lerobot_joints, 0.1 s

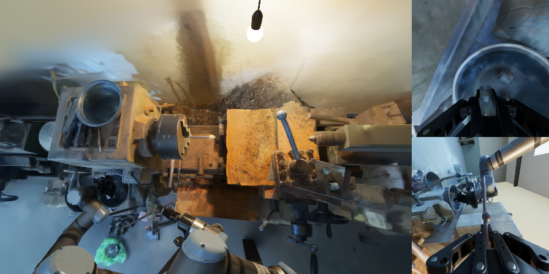R joints -34 -142 -131 91 95 -84, 420 171 121, 49 87 -5, 12 -1 99, 12. L joints -48 -129 -111 -22 88 107, 540 542 -93, 13 6 -99, -90 -41 -14, 29. Camera 506 -167 1050, 24 11 -97, -7 -99 -13
{"right_j1.pos": -34.2, "right_j2.pos": -142.4, "right_j3.pos": -131.3, "right_j4.pos": 90.5, "right_j5.pos": 94.8, "right_j6.pos": -83.9, "right_grip.pos": 13, "left_j1.pos": -47.9, "left_j2.pos": -128.8, "left_j3.pos": -111.2, "left_j4.pos": -22.4, "left_j5.pos": 87.5, "left_j6.pos": 106.9, "left_grip.pos": 33}

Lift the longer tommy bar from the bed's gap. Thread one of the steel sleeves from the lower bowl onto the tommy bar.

{"right_j1.pos": -34.0, "right_j2.pos": -142.7, "right_j3.pos": -131.0, "right_j4.pos": 91.5, "right_j5.pos": 95.1, "right_j6.pos": -85.2, "right_grip.pos": 0, "left_j1.pos": -47.9, "left_j2.pos": -128.8, "left_j3.pos": -111.2, "left_j4.pos": -22.4, "left_j5.pos": 87.5, "left_j6.pos": 106.9, "left_grip.pos": 0}
